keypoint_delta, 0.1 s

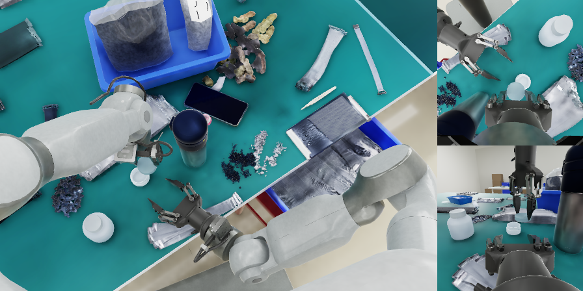R -151 1038 306, -74 31 59, 62 0 78, 67. L -182 999 364, 0 100 0, -100 0 6, 49. Camera 1064, 0 92 38, 100 0 0

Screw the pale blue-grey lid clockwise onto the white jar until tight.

R488504509502499503496499496 L500499501542500497456500502
